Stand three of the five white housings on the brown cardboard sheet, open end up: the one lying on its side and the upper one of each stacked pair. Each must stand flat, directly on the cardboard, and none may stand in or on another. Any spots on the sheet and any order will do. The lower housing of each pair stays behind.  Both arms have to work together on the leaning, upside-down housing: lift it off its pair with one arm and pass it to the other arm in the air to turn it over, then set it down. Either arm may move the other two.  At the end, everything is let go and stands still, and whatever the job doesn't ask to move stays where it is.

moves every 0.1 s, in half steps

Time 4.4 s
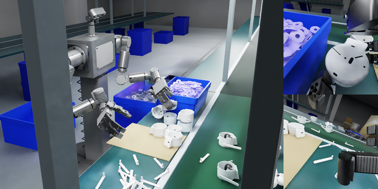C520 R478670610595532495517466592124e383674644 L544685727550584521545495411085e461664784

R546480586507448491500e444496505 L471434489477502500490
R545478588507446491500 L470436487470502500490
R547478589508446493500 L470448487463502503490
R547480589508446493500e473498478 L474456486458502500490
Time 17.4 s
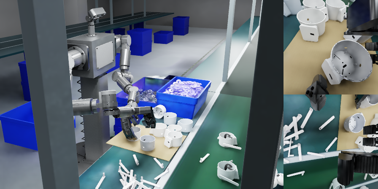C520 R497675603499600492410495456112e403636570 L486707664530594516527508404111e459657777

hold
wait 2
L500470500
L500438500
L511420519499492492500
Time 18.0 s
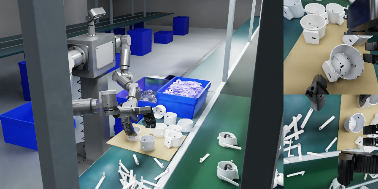C520 R497675603499600492410495456112e403636570 L487698665529594517528508404112e457658778

L521408539499482485500
L537446574498468477500
L551490605498454471500
L550504616500450470500
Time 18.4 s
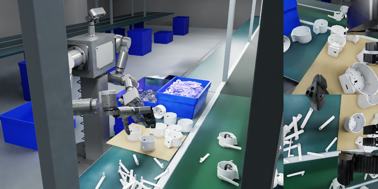C520 R497675603499600492410495456112e403636570 L496688682540588525554499416112e443663789

L548508615501452472500
L550504614498452471500
L550502614498450471500
L550504614498450471500e420472527
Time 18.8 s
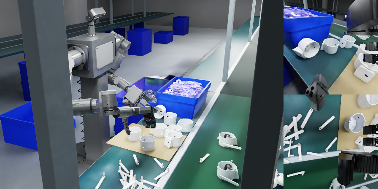C520 R497675603499600492410495456112e403636570 L507688706548578540579482441112e424661800

L552502613498450471500
L548504615497448474500
L551500611498450471500
L546498598497456474500
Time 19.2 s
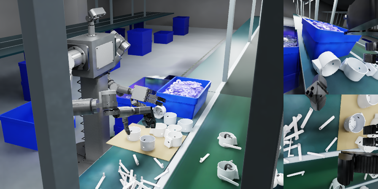C520 R497675603499600492410495456112e403636570 L519688730545569556589463474112e416657801

L538500582498464477500
L522500543498482490500
L504500511
hold
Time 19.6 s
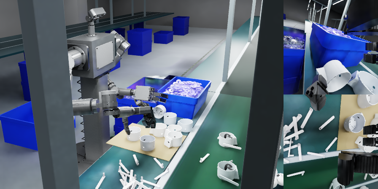C520 R497675603499600492410495456112e403636570 L522688739543567561589457485112e417657799

hold
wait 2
L503526508
L507554514500504500500
L512564515
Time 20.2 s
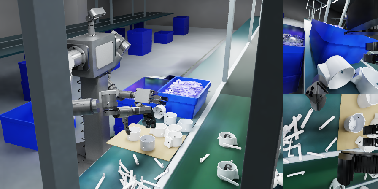C520 R497675603499600492410495456112e403636570 L523696740543567560589457484112e419660801

L514564514502502499500
L512552510
L511536507
L506518504500500500460
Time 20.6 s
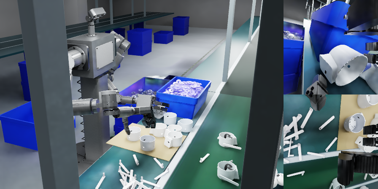C520 R497675603499600492410495456112e403636570 L525706742543567560589457483096e425663803

L503504501500500500460
L500500500500500500460
L500500500500500500460
L500500500500500500460
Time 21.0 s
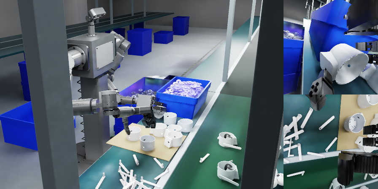C520 R497675603499600492410495456112e403636570 L525706742543567560589457483080e425663803

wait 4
L493476492
L486452484
L475442471486502507490
L467438461472504517490
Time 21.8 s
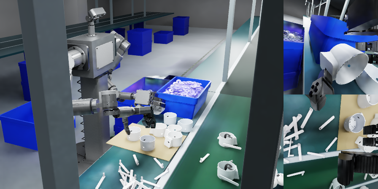C520 R497675603499600492410495456112e403636570 L522696737542572555590459485080e420660802

L469460462462504524490
L474486465456506531490
L477494466456506531490
L478496468457506528490
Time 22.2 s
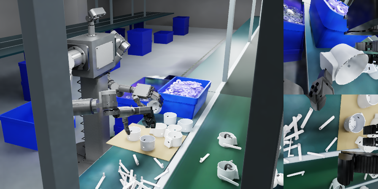C520 R497675603499600492410495456112e403636570 L516692729525594525597476492080e416658804

L478496468455506529490
L477498466455506529490
L474498463455504529490
L473496461455504529490
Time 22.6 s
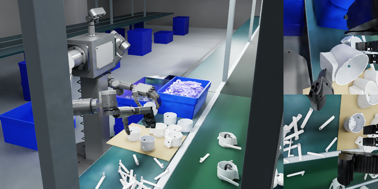C520 R497675603499600492410495456112e403636570 L510691721503599490600497493080e417660808

L471494455455506529490
L467496450457506528490
L457496435457506528490
L449494423455506529490e537518503
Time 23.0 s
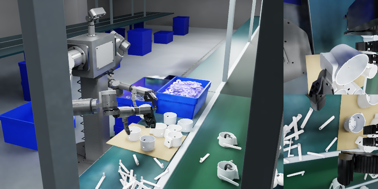C520 R497675603499600492410495456112e403636570 L502690708480588457598516486080e422663810

L453526428462506524490
L459556434469504520490
L478568468488502509490
L501560496
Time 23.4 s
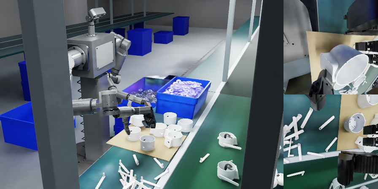C520 R497675603499600492410495456112e403636570 L494701698468576443595525480080e433667811

L502534499
L502506499
hold
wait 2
L500508500
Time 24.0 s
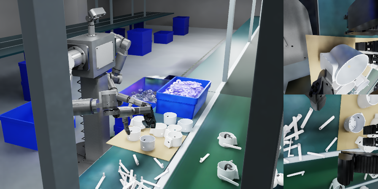C520 R497675603499600492410495456112e403636570 L495705698469577444595524481080e435668811

L500514500
L500516500
L500516500
L501508502500500500540e518504504
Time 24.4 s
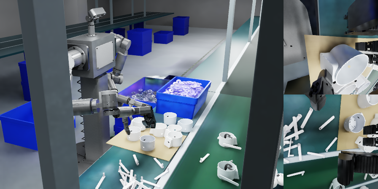C520 R497675603499600492410495456112e403636570 L495707698469576443595524481080e437668810

L500502500500500500540e516504503
L502500499498500501540
L500500500500500500511
L500500500500500500508
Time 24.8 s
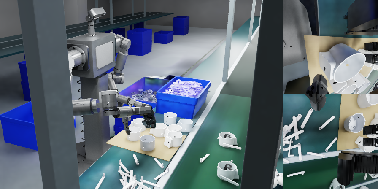C520 R497675603499600492410495456112e403636570 L495707698469576443595524480110e439669811

hold
hold
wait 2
L500476500
L500452500
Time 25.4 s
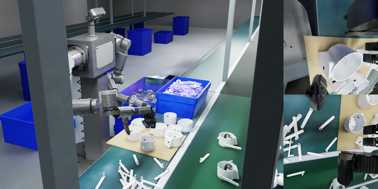C520 R497675603499600492410495456112e403636570 L495704698469577444595523480112e437668812

L509426507
L520406514
L535414526
L550424537
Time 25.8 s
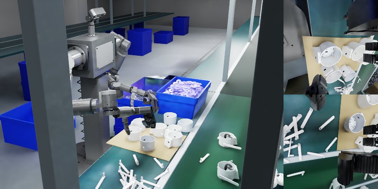C520 R497675603499600492410495456112e403636570 L501685702469577444595523480112e429666811

L546442532
L534456524
L515478512
L503496501
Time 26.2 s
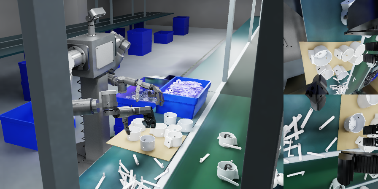C520 R497675603499600492410495456112e403636570 L508677707470576443595523481112e423663807

hold
hold
hold
hold
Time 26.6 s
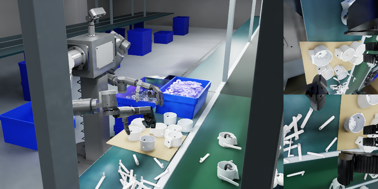C520 R497675603499600492410495456112e403636570 L508677707470576443595524481112e423663807

hold
hold
hold
hold
